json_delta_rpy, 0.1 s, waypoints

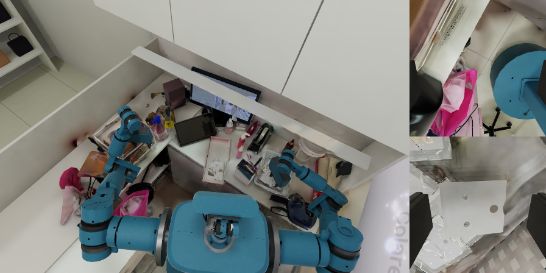R 405 -343 63, -3 -6 -100, -94 -35 5, 59. L 470 405 230, 4 -3 -100, -2 -100 3, 72. Camera -110 48 1288, 53 2 -85, 8 -100 2

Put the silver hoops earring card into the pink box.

{"right": {"position": {"x": 19.9, "y": 1.6, "z": 0.0}, "rotation": {"roll": -0.6, "pitch": -0.3, "yaw": -6.5}, "grip": 0.79}, "left": {"position": {"x": 0.0, "y": 0.1, "z": 0.1}}}
